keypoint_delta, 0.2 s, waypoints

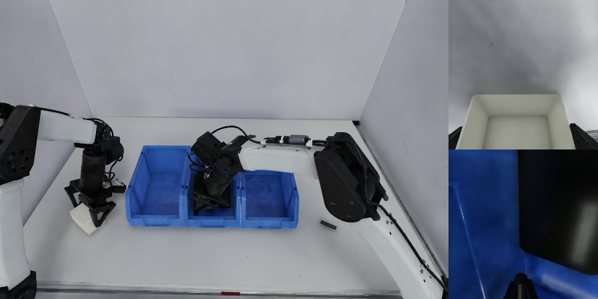R -73 632 479, -47 88 -2, 89 47 -2, 9. L -380 641 463, -26 90 -34, 80 1 -60, 93. Camera 675, 0 66 76, 100 0 0

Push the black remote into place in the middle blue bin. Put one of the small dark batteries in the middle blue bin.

R499519496512506501496497501 L498506499502498494494498499
